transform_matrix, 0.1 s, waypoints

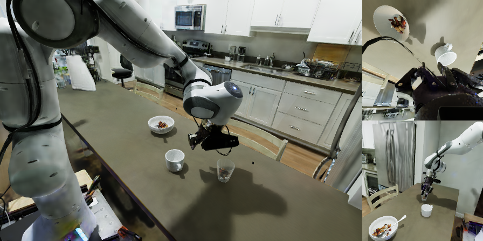R 507 -107 135, 9 40 -91, -90 42 10, 45. Camera 6 -500 617, 62 62 -49, 72 -70 2
matrix: -0.421 -0.903 0.089 0.507 -0.813 0.419 0.404 -0.107 -0.402 0.097 -0.911 0.135; gripper: 0.045

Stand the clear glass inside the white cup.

matrix: -0.431 -0.901 0.045 0.523 -0.832 0.417 0.365 -0.130 -0.348 0.120 -0.930 0.127
